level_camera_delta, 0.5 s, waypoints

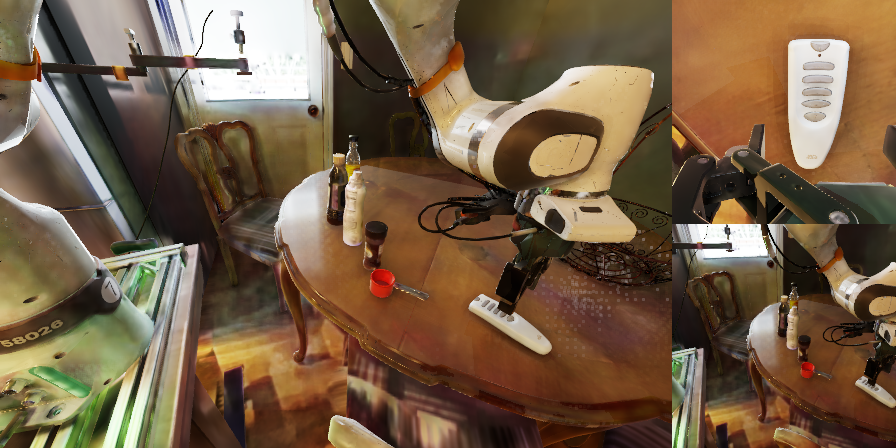R 323 341 283, 6 99 -8, 81 0 58, 86. Camera 412, 1 55 84, 100 -1 0

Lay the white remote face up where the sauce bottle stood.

R500551498500500500499
